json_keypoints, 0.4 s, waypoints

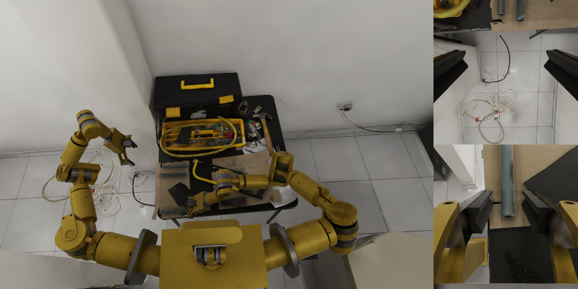R 209 151 28, 2 57 -82, 100 -5 -1, 38. L 460 387 194, -1 -21 -98, -100 2 0, 90. Camera -102 -21 1358, 46 -1 -89, -6 -100 -1
{"right": {"points": [206.6, 82.9, 126.7, 180.4, 152.6, 28.2, 237.9, 149.7, 27.7]}, "left": {"points": [460.6, 412.3, 311.7, 405.2, 388.4, 194.3, 514.8, 385.9, 194.3]}}

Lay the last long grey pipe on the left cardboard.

{"right": {"points": [205.3, 56.7, 182.9, 173.5, 126.2, 84.1, 242.9, 123.0, 83.9]}, "left": {"points": [460.5, 410.1, 310.0, 404.1, 386.5, 192.7, 515.1, 383.5, 192.5]}}
